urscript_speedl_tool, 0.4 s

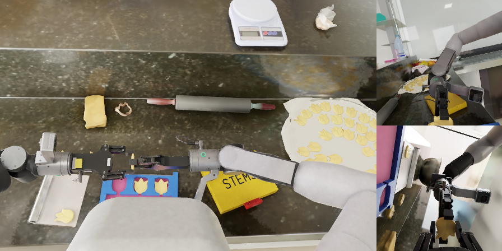R -70 710 364, -100 0 -7, 2 -97 -26, 32. L -88 708 366, 100 0 7, 7 18 -98, 43. Camera 846, 7 82 57, 100 -9 0

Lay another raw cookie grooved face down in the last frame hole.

speedl(in_tool([0.000, 0.001, 0.000, 0.00, 0.00, 0.00]), a=5) # right
rq_move(149) # right
speedl(in_tool([-0.001, -0.002, -0.002, 0.00, 0.01, 0.00]), a=5) # left
rq_move(42) # left
